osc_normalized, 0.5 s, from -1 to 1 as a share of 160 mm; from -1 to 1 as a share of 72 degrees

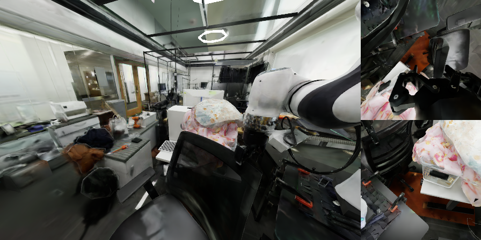R 323 197 374, -1 0 -100, 30 95 0, 89. Camera 271 609 684, 69 -64 -35, -68 -74 1

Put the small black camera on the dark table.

[0.001, 0.002, 0.000, 0.000, 0.000, 0.000, -1.00]
